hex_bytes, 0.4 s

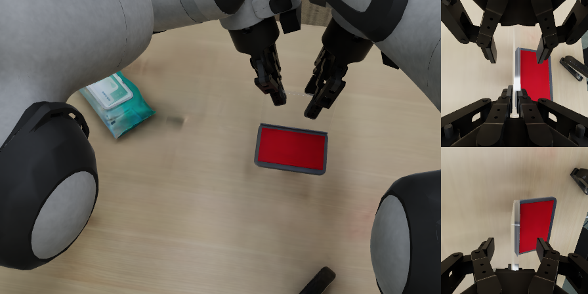R 159 717 445, -31 90 -31, -14 -36 -92, 55. L 100 718 456, 37 85 -38, -14 -36 -92, 5. Camera 893, 0 90 44, 100 0 0

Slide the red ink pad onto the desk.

8057FF800800800800D1280D7FE80D800800800FFF
